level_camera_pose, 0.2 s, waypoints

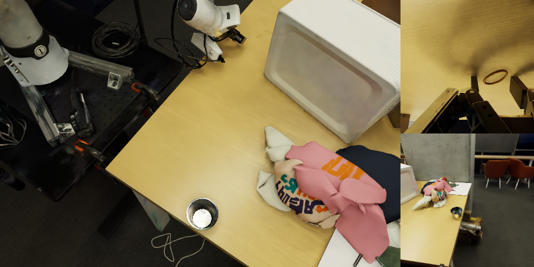R 144 742 860, 53 71 46, -66 0 75, 45. Camera 751, 0 86 50, 100 0 0
R536685465553571546434500575045

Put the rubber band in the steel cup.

R536686465553571546434500575044
